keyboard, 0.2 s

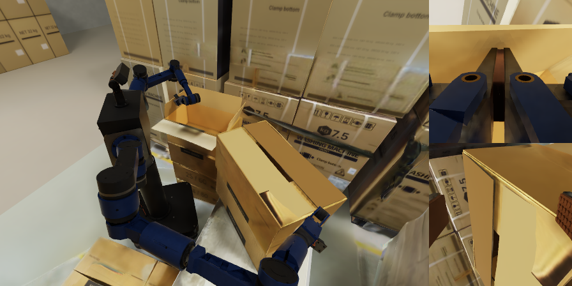R 293 566 285, 58 58 57, -52 80 -30, 74. L -312 798 1441, -38 43 82, 78 -33 53, 0. Camera 1150, 0 66 75, 100 0 0

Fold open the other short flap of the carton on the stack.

L> a10 r4 w5
